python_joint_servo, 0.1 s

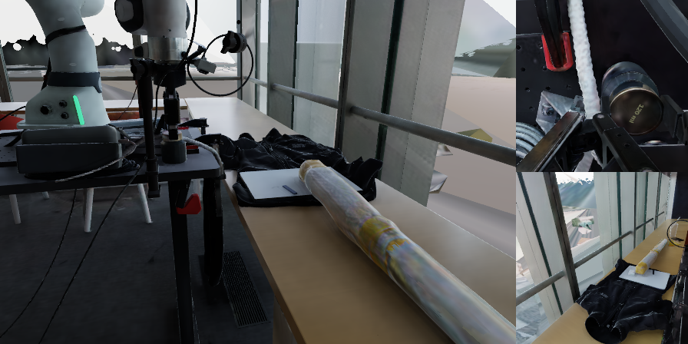R joints -19 2 -18 -169 14 170 129, 240 -202 176, 0 3 -100, 0 -100 -3, 49. Camera 243 -1041 357, 23 92 -32, 97 -24 1
arm.servo_j([-0.331, 0.038, -0.313, -2.947, 0.238, 2.961, 2.254])
arm.gripper.move(0.049)

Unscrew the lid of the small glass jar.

arm.servo_j([-0.340, 0.142, -0.256, -2.933, 0.331, 3.007, 2.181])
arm.gripper.move(0.009)
